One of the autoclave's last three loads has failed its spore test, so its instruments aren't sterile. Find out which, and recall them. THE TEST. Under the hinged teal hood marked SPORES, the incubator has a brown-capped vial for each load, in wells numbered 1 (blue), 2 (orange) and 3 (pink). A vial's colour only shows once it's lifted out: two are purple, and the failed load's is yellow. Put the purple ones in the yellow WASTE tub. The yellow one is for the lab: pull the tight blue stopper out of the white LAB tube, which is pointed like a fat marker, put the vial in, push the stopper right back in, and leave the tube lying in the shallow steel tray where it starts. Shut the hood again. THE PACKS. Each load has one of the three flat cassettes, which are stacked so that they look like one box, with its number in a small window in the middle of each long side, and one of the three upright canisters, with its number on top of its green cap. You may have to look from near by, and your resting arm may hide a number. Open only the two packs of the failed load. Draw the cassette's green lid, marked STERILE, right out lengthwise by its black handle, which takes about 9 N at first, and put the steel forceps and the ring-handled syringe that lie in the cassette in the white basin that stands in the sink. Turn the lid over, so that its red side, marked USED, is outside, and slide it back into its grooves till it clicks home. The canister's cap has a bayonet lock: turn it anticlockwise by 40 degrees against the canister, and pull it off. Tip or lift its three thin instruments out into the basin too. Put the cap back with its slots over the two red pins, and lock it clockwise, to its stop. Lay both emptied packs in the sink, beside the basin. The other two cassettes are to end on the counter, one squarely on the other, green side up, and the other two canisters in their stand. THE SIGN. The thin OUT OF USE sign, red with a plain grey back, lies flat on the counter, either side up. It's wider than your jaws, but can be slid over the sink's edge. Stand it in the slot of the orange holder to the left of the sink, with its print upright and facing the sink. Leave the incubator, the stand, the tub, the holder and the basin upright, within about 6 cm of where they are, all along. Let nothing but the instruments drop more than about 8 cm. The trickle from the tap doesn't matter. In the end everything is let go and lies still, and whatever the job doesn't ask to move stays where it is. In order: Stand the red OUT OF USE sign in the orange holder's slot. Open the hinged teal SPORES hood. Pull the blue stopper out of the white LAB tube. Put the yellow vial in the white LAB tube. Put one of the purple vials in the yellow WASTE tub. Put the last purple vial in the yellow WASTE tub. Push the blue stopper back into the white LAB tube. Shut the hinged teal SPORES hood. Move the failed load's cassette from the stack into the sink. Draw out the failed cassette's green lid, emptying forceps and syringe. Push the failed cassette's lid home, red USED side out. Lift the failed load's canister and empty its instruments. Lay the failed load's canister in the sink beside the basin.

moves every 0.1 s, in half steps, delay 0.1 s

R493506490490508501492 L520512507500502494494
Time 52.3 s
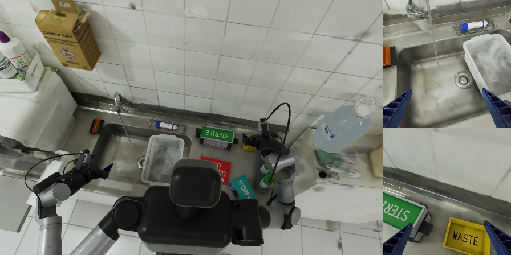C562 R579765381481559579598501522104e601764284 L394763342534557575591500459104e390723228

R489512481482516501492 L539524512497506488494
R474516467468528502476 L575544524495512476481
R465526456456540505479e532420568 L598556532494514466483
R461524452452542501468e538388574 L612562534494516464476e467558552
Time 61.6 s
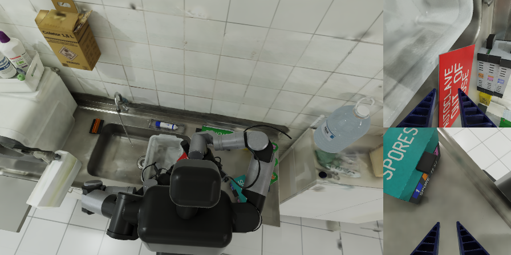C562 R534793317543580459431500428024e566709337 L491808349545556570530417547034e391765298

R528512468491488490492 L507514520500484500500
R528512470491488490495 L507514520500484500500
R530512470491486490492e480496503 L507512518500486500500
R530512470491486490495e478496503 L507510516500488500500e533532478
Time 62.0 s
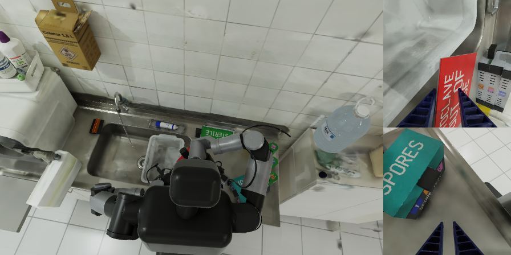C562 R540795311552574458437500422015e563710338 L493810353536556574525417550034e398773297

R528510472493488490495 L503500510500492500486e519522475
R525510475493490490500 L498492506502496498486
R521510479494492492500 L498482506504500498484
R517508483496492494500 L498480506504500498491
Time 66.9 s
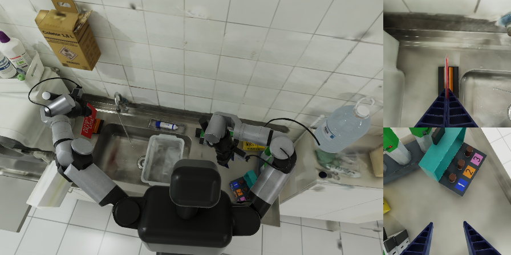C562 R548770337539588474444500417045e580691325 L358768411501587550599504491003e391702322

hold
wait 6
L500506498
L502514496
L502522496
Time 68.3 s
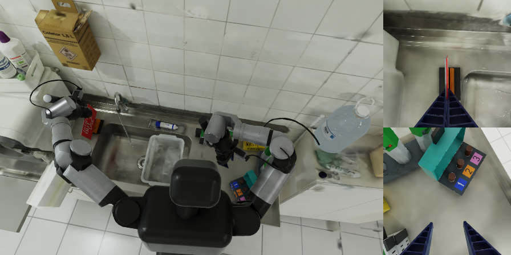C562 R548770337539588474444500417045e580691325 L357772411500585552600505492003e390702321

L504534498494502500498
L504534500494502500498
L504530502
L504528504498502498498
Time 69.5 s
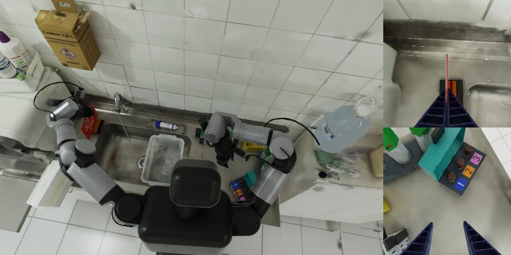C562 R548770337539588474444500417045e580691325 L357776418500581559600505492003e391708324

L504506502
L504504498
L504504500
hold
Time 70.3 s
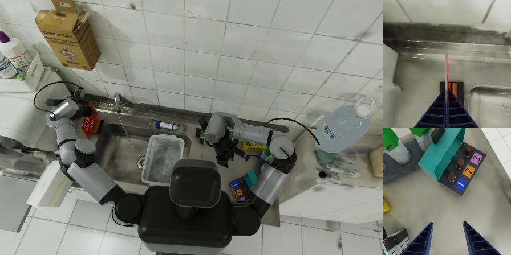C562 R548770337539588474444500417045e580691325 L357776418500581559600505492003e391708324

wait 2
L502494500
L502488500
L504490498
L506492494502502498498
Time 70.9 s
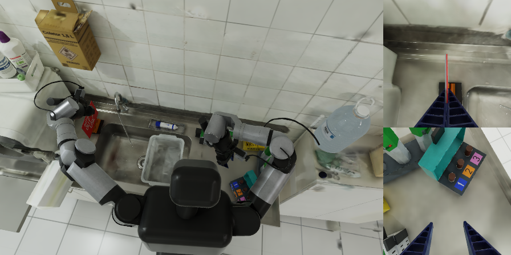C562 R548770337539588474444500417045e580691325 L358775419501581559600505492003e391707323

L510496493
L510498495
L506500498
hold
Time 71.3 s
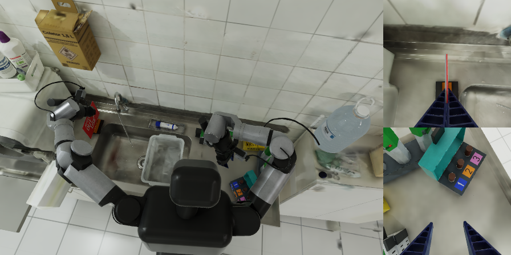C562 R548770337539588474444500417045e580691325 L360775418502580560599504491003e390705321

L496498500
L496498500
L496498500
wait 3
L496502500
L496504500
L498506500
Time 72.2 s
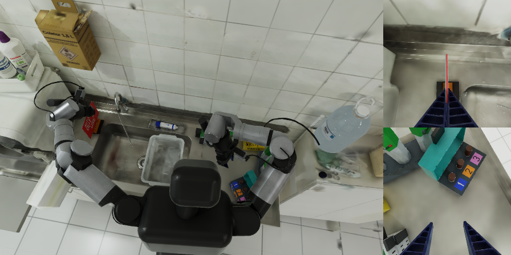C562 R548770337539588474444500417045e580691325 L359774418502580560600504491003e390705321

L498504500
L498504500
L500506502
L502508502
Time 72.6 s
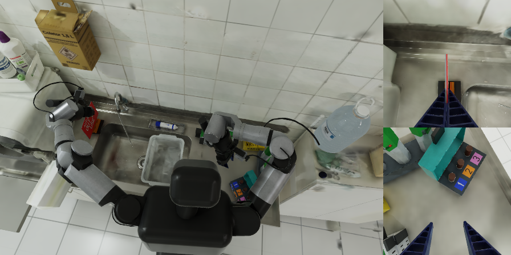C562 R548770337539588474444500417045e580691325 L358775418502580560600504491003e390706322

L502508500
L502508500
L504506502
L502506500
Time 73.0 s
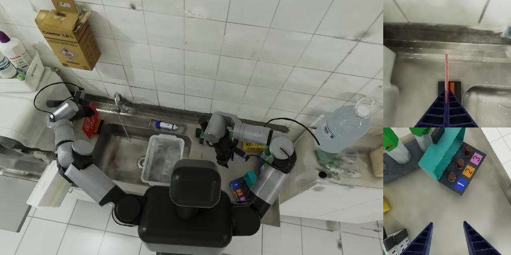C562 R548770337539588474444500417045e580691325 L358776418502580560600504491003e390706322

L500500500
hold
hold
hold
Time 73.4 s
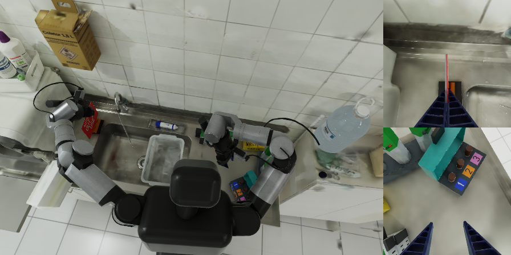C562 R548770337539588474444500417045e580691325 L357776418502580560600504491003e390707322

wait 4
L502502500
L504504500
L506506500
L506508498
hold
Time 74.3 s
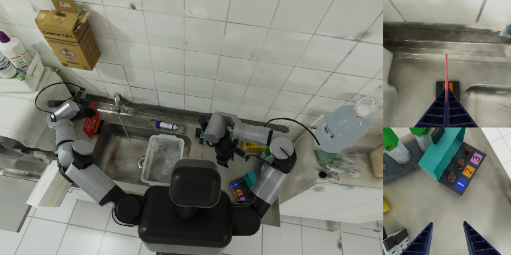C562 R548770337539588474444500417045e580691325 L359777418502580560599504491003e390707322

L500502500
L500504500
L500506500
L500508498
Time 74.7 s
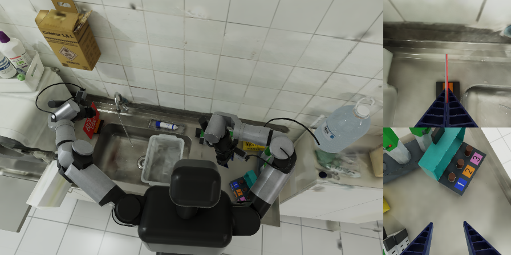C562 R548770337539588474444500417045e580691325 L359778418502580560599505491003e390707322

L500506500
L500506500
L500506500
L502506500
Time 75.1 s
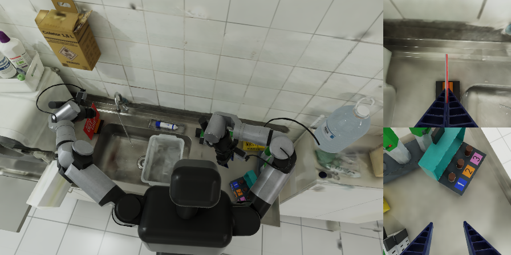C562 R548770337539588474444500417045e580691325 L359779418502580560599504491003e390707322

L502506500
L500508500
L500508500
L500504500
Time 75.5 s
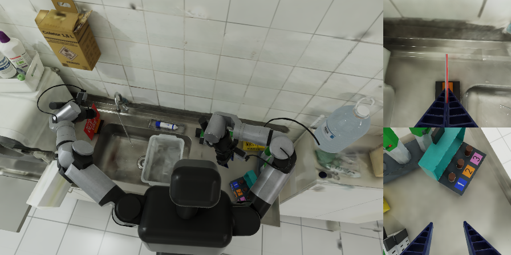C562 R548770337539588474444500417045e580691325 L359780418502580560599504491003e389707322

hold
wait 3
L502500500502498500516
L502500500502498500516
L500500500500500500512
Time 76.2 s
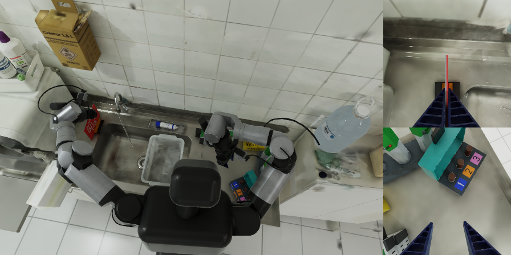C562 R548770337539588474444500417045e580691325 L359781418502580560600504491011e389707322

hold
hold
hold
hold
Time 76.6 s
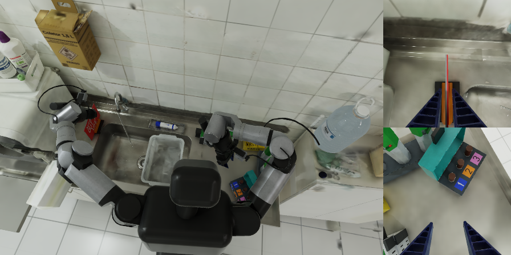C562 R548770337539588474444500417045e580691325 L359781418502580560600504491017e389707321

L497480484500500500512
L498460470500500500512
L519450453504494500509
L536470462506494498500
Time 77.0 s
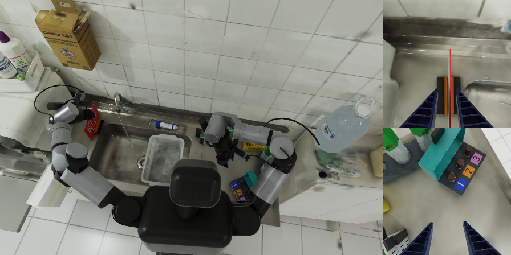C562 R548770337539588474444500417045e580691325 L358775413499580560600505494028e386702316

L556472455506496496500
L542476462504494498500
L554486463506494494500
L556490467510492495500
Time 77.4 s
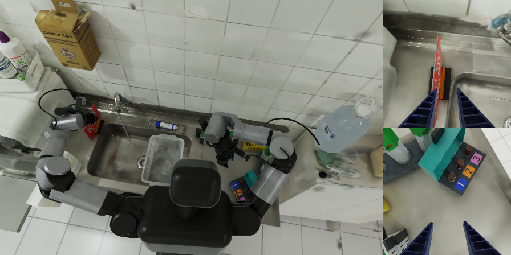C562 R548770337539588474444500417045e580691325 L365770404496578563600504501030e380696300

L580494455510492493500
L568486466510492493500
L588496463515492485500
L609510450519490477500e482558437
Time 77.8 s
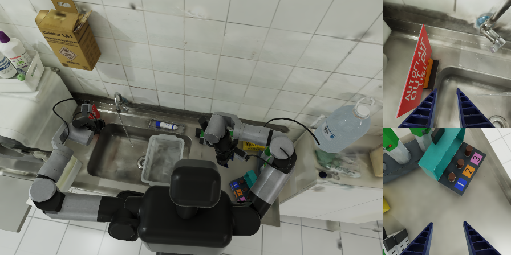C562 R548770337539588474444500417045e580691325 L377769396494573568600499510030e373707285

L626544453516498465506e491548444
L620564469518504457506
L613580478513502451500
L615580485509502449500
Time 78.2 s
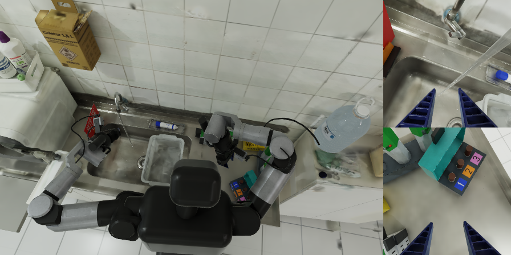C562 R548770337539588474444500417045e580691325 L401778389510562578595471511035e371720276

L618568501495490450500
L623560513481480449500
L616530533466474460500
L599516542450468467500
